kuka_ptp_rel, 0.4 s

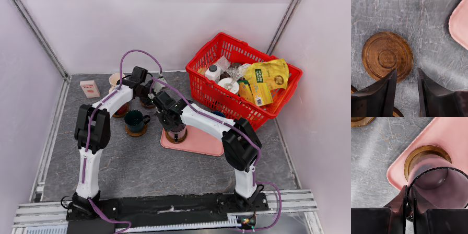R joints 44 111 88 -42 6 11, 319 -8 104, 37 22 -90, 52 -85 0, 5. L joints -22 131 106 -33 19 40, 501 68 71, 37 -49 -79, -89 -43 -16, 29. Camera -138 -13 967, 51 -3 -86, -5 -100 1

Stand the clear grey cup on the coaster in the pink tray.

R: PTP_REL {A1 -0.04, A2 0.55, A3 -2.06, A4 2.63, A5 -0.02, A6 -0.04}
R: GRIP(0.0)
L: PTP_REL {A1 0.00, A2 0.10, A3 0.52, A4 -0.47, A5 0.02, A6 -0.04}
L: GRIP(29.8)
